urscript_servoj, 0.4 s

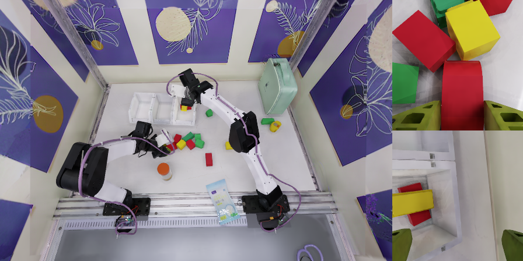R joints 36 139 133 -41 10 -54, 532 40 146, 64 25 -73, 77 -16 62, 72. L joints -15 89 35 -9 31 45, 276 142 24, 24 -59 -77, -92 -39 1, 31. Camera -112 -8 853, 51 0 -86, -2 -100 -1
servoj([0.6312, 2.4251, 2.3230, -0.7235, 0.1726, -0.9385]) # right
rq_move(59) # right
servoj([-0.2611, 1.5507, 0.6169, -0.1621, 0.5425, 0.7855]) # left
rq_move(169) # left

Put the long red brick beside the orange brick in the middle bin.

servoj([0.5535, 2.2683, 2.2642, -0.9572, 0.1858, -1.0233]) # right
rq_move(105) # right
servoj([-0.2609, 1.3883, 0.7889, -0.5066, 0.5375, 0.7903]) # left
rq_move(199) # left
